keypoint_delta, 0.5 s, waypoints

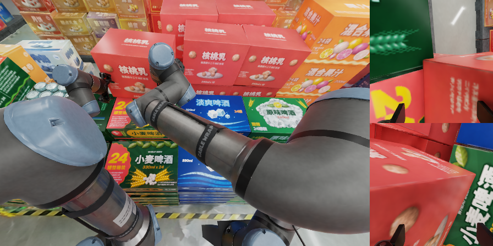R -119 488 577, -18 80 57, 23 60 -76, 88. L -392 580 603, 6 80 60, 8 -60 80, 87. Camera 1671, 2 83 56, 100 -2 0

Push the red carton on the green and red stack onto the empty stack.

R503500508500501501500500500 L504501508499497503500502496
